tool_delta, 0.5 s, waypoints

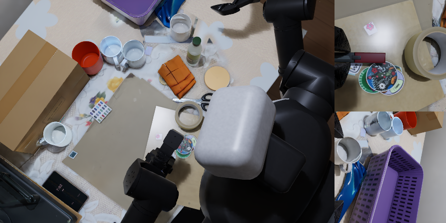R 143 1076 582, -80 59 14, 18 2 98, 92. L -5 1245 78, 17 95 28, 84 1 -54, 16. Camera 1290, 0 98 18, 100 0 0

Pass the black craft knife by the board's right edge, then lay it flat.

L495599512499501500485
